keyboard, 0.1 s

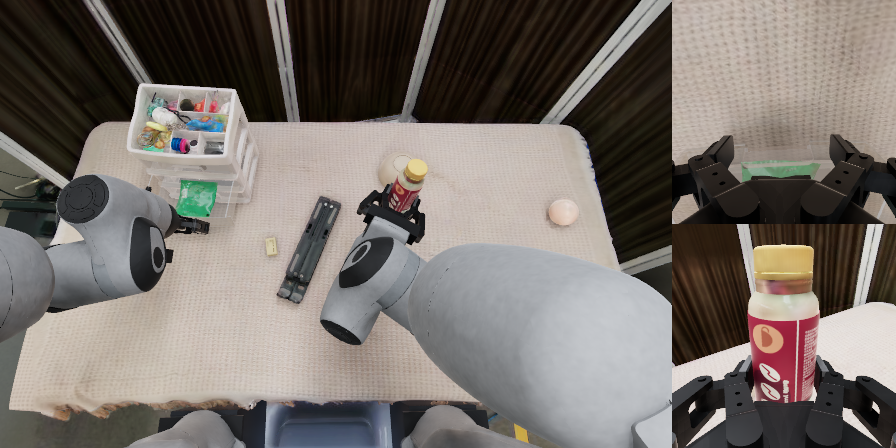R 130 671 330, 39 34 86, 89 9 -44, 48. L -348 747 293, -2 97 25, -99 -5 9, 85. Camera 845, -1 93 37, 100 1 0

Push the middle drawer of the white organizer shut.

R> a2 f15 s1 i1 q1 l1 x39 L> d1 f1 w14 i3
